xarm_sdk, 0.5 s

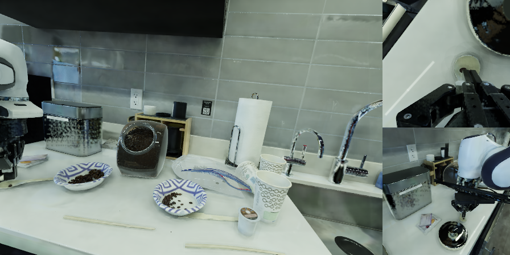R 339 335 37, -2 0 -100, 45 89 -1, 6. Camera 267 -280 301, 84 51 -18, 54 -84 11
arm.set_servo_cartesian([339.2, 334.5, 37.5, -179.4, -0.9, 153.0])
arm.set_gripper_position(57)

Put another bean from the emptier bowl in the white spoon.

arm.set_servo_cartesian([340.0, 338.7, 34.5, -180.1, -0.5, 153.4])
arm.set_gripper_position(186)
